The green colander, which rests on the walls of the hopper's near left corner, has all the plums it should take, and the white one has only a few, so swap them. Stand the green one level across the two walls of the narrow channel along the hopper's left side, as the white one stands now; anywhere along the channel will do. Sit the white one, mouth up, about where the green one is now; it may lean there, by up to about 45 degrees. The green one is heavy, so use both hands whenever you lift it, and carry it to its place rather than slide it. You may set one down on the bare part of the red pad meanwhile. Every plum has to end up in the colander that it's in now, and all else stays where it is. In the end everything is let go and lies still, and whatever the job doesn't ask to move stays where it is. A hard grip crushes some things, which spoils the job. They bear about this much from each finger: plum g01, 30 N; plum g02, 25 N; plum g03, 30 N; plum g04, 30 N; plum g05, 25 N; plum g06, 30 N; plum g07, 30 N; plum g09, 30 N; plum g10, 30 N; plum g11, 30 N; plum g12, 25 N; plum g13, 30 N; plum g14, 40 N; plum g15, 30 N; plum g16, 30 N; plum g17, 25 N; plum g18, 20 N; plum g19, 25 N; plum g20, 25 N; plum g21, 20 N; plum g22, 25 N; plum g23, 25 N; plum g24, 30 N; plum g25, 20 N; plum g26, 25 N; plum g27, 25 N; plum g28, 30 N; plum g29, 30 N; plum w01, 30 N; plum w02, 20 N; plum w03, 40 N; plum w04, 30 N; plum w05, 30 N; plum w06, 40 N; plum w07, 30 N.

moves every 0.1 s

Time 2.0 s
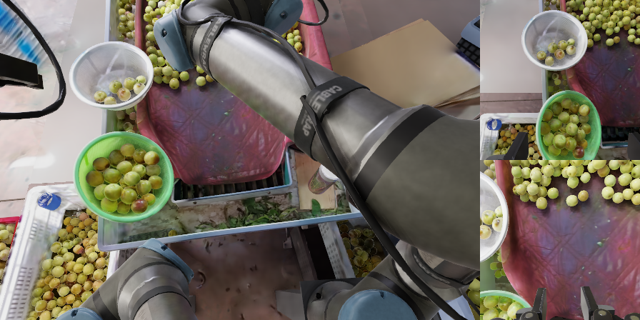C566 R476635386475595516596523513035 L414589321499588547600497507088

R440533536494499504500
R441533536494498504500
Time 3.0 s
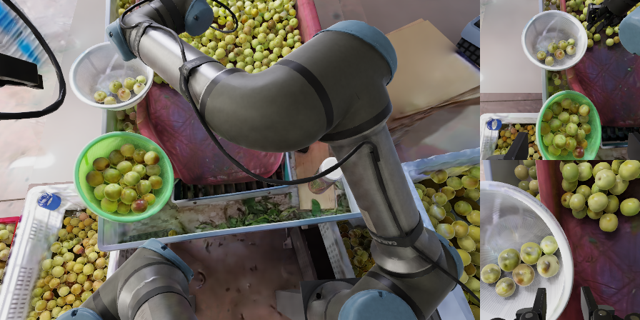C566 R432669409466594501593534513035 L414589321499588547600497507088

R494515501
R497507500
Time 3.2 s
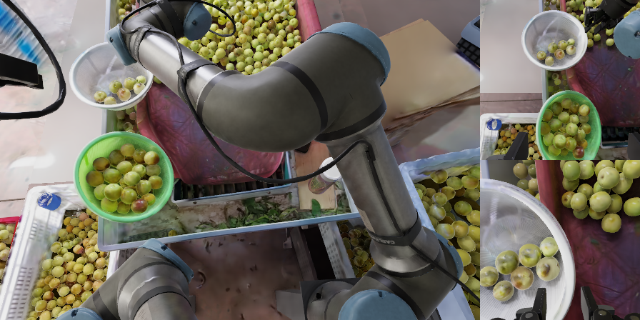C566 R431671409466594501593534513035 L414589321499588547600497507088

hold
hold
R498509500501500501500
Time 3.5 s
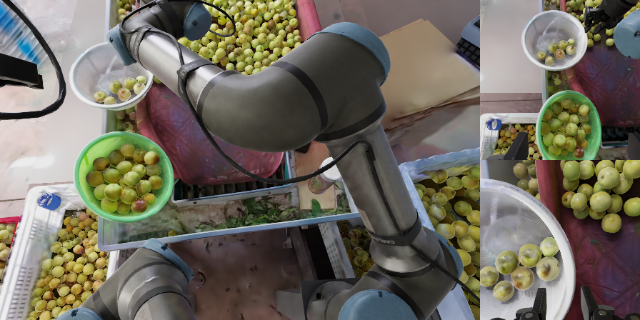C566 R431671409466594501593534513035 L414589321499588547600497507088

R497518499501500502500
R493532499502500502500
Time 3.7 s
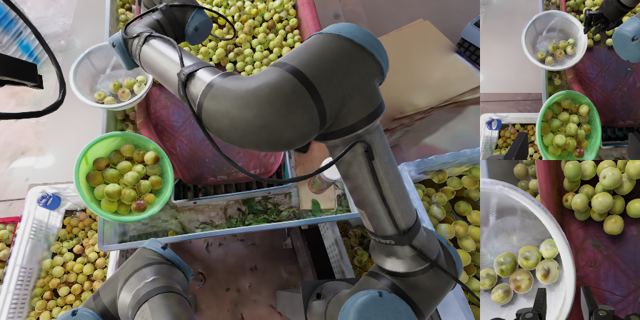C566 R430674409464593502593535513035 L414589321499588547600497507088

R490540499501501502500
R489538500
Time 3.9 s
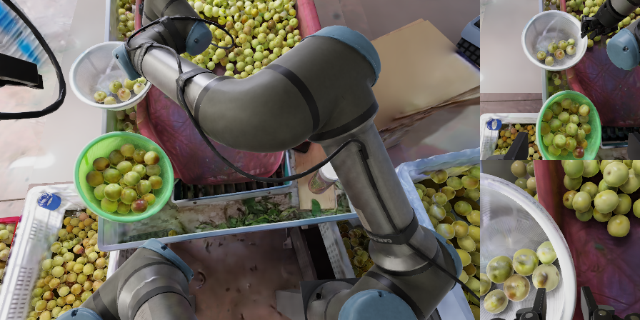C566 R428681409463593504592536513035 L414589321499588547600497507088

R490530500
R492520500
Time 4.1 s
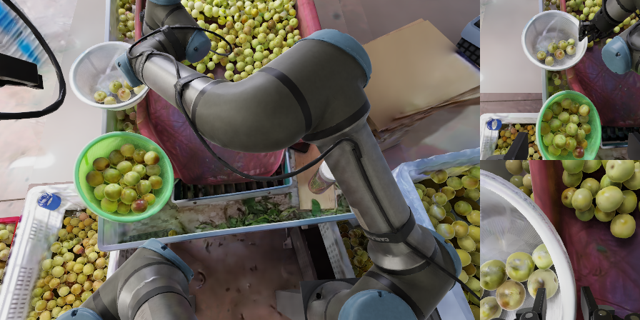C566 R427686409463593503592536513035 L414589321499588547600497507088

R493515500
R497509500500500500465
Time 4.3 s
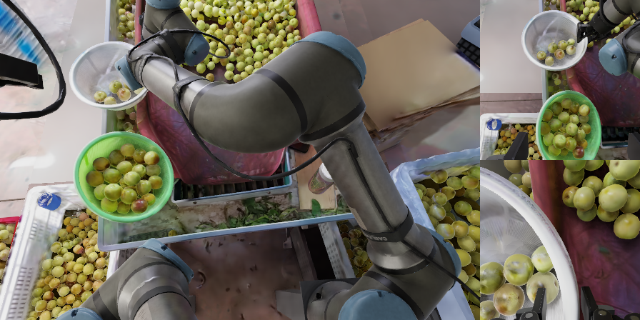C566 R426689409463593503592536513034 L414589321499588547600497507088

R498505500500500500465
R499502501500500500468
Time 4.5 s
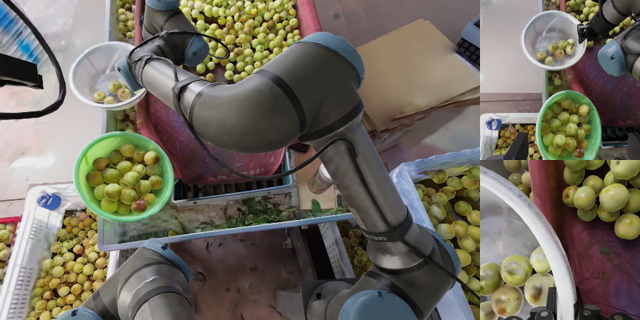C566 R425689409463593503592536513015 L414589321499588547600497507088

R499501501500500500485
R500501500500500500487
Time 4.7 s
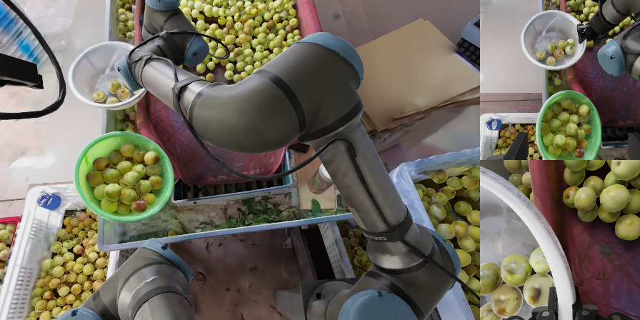C566 R425689409463593504592536513013 L414589321499588547600497507088

R500501500500500500487
R500497500500500500487
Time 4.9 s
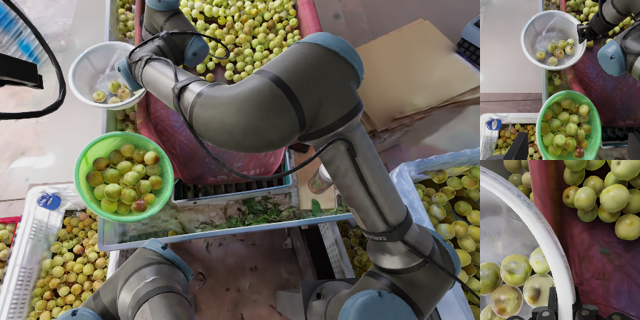C566 R425689409463593504592536513013 L414589321499588547600497507088

R500493500
R500484500
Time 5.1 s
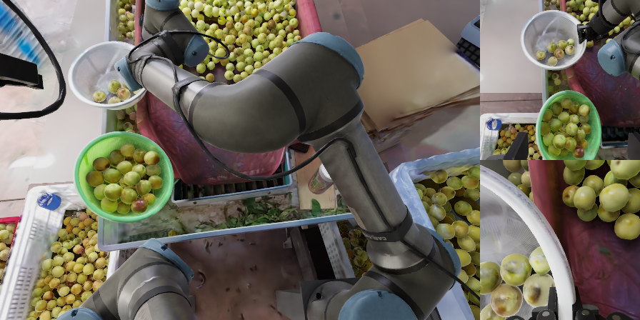C566 R425689409463593503592536513013 L414589321499588547600497507088

R500476500
R499473501
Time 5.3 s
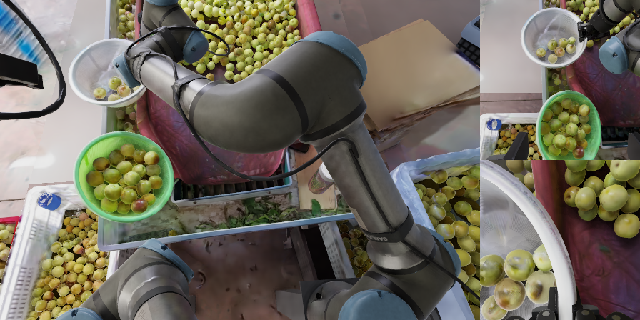C566 R426685409464593503593536513013 L414589321499588547600497507088

R499478501
R499486501
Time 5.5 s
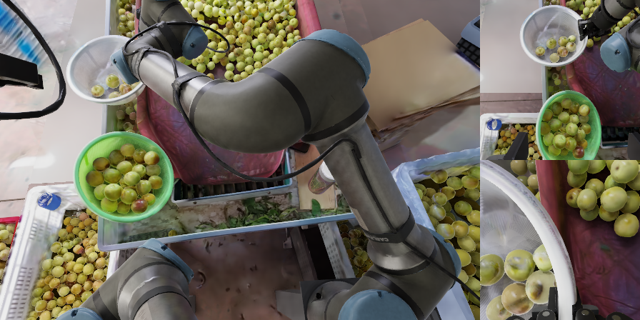C566 R426683409464593503593536513013 L414589321499588547600497507088

R499491501
R499494501
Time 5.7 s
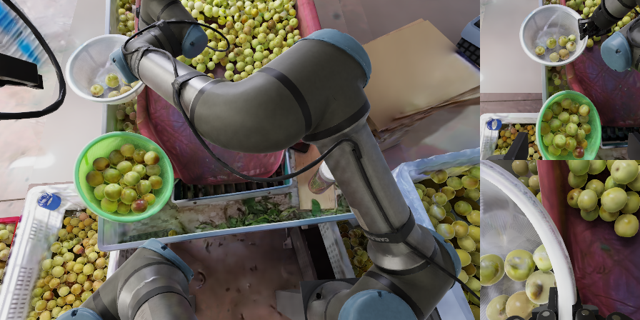C566 R426682409464593503592536513013 L414589321499588547600497507088

R499495501
R499495501
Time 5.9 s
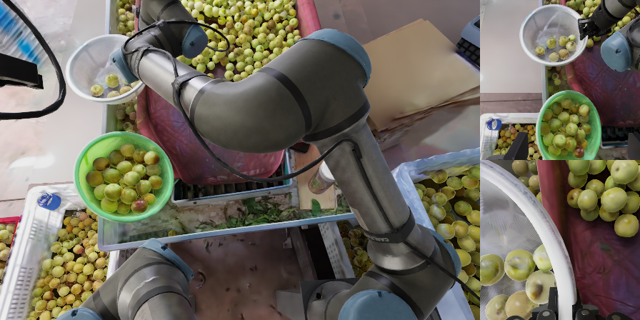C566 R425682409463593503592536513013 L414589321499588547600497507088

R499495501
R499495501
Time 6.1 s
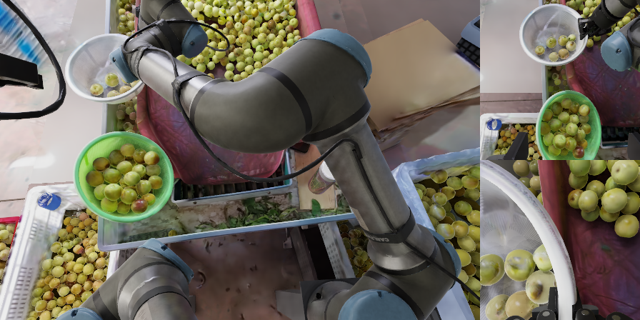C566 R425681409463593503592536513013 L414589321499588547600497507088

R500497500
hold
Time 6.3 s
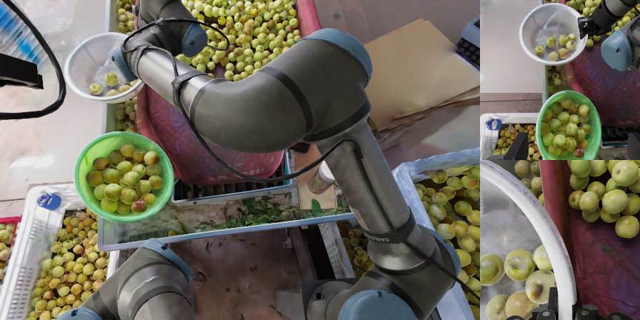C566 R425681409463593504592536513013 L414589321499588547600497507088

hold
hold
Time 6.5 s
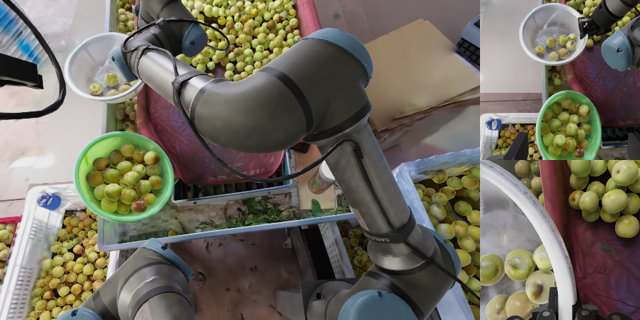C566 R425681409463593504592536513013 L414589321499588547600497507088

hold
R506500500500498500490
R511500501500495500490
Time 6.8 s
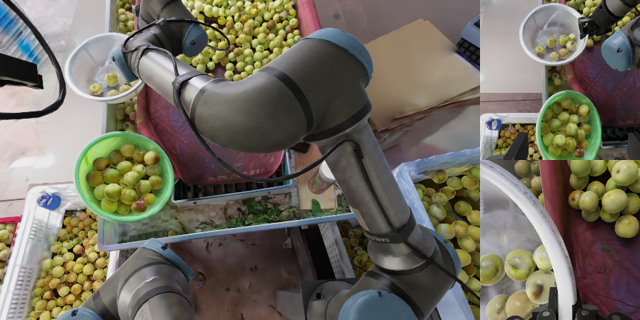C566 R426681409463593503592536514013 L414589321499588547600497507088

R523500501500491499490
R530500501501489498490
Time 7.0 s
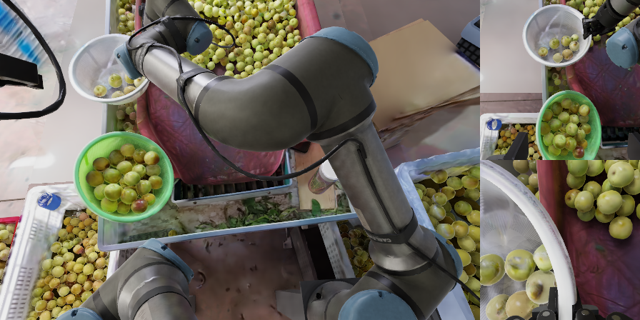C566 R430681409463593501591536519013 L414589321499588547600497507088

R539498501501486497490
R544498501501485497490
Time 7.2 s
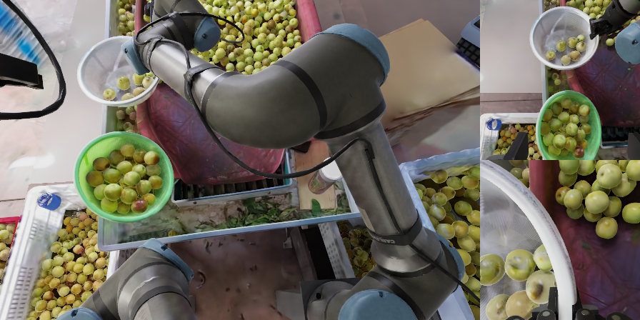C566 R437681410465594499590534528013 L414589321499588547600497507088

R548499502501483497490
R548499501501482498490
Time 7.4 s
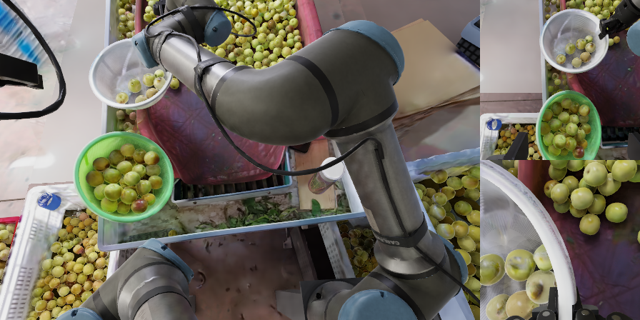C566 R446680410467594496587532537013 L414589321499588547600497507088

R546499501501482497490
R545498500500482497490
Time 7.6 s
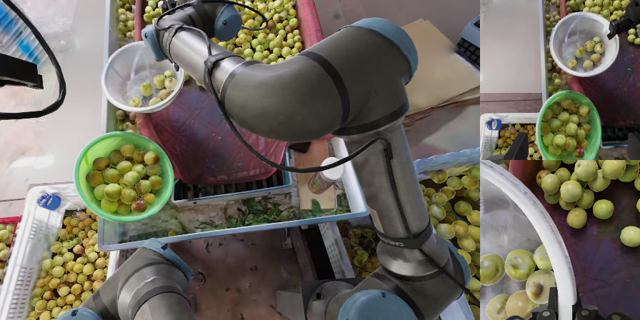C566 R454680410469595493583531547013 L414589321499588547600497507088

R545499500501482497490
R544499500501482497490
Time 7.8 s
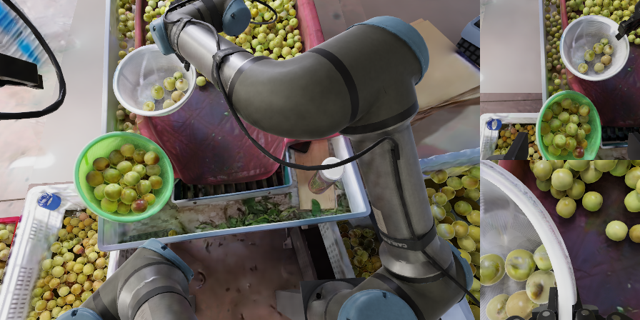C566 R462680411472595490577529557013 L414589321499588547600497507088

R543500499501482497490
R542503498501483497490
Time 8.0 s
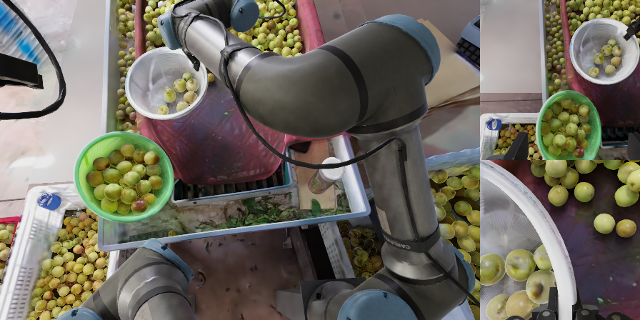C566 R469680411475596488571527565013 L414589321499588547600497507088

R540509497501484498490
R538515496501485498490
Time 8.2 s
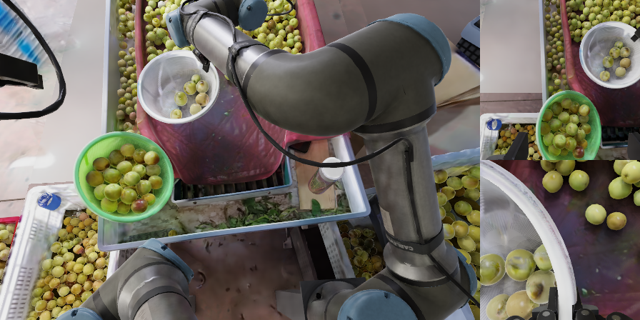C566 R476682410477596486564526572013 L414589321499588547600497507088

R535526495500487498490
R533532495500489498490
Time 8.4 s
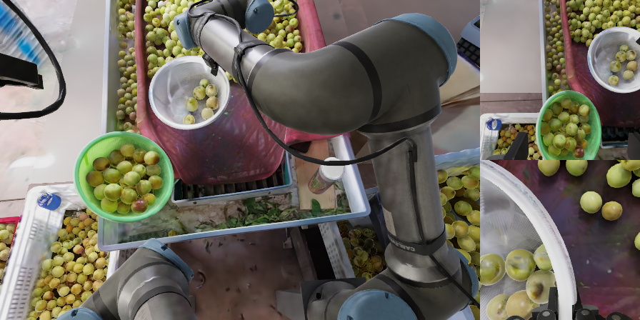C566 R481684410479597485560525576013 L414589321499588547600497507088

R527542495500493498490
R523549495500495498490
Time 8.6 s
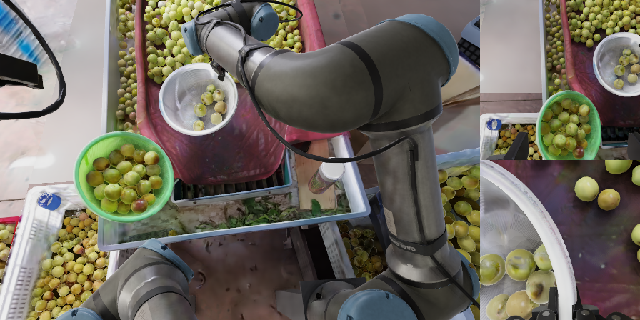C566 R487692409481597484555524580013 L414589321499588547600497507088

R516546496
R513540496
